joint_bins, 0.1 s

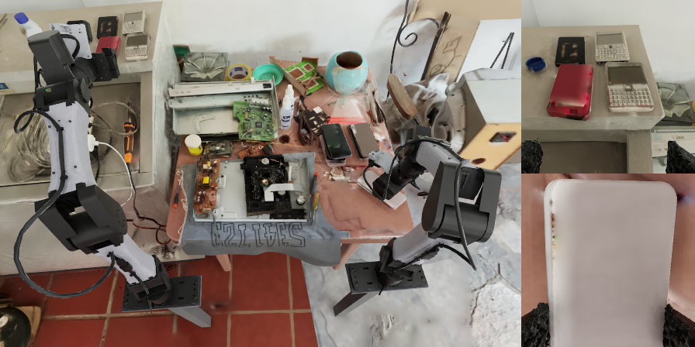R joints -18 87 49 -48 -11 -54, 253 -360 41, 14 16 -98, 59 -81 -5, 66. L joints 15 96 104 -26 15 5, 500 402 399, 95 -1 -31, -1 -100 0, 75. Camera -189 33 895, 53 -2 -85, -7 -100 -2

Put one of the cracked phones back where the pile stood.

128 130 125 135 128 129 143 128 128 127 129 129 128 206
